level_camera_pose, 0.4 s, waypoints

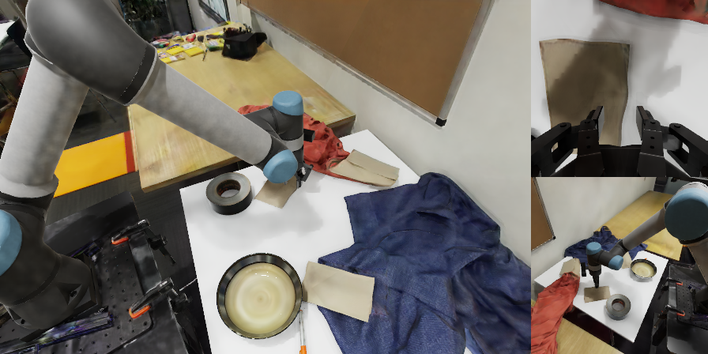R 21 663 626, 0 100 0, 89 0 -46, 37. Camera 711, -7 71 70, 100 10 0
R505666407500600500589500454037

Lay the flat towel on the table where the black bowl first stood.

R506672407500600500588500453034
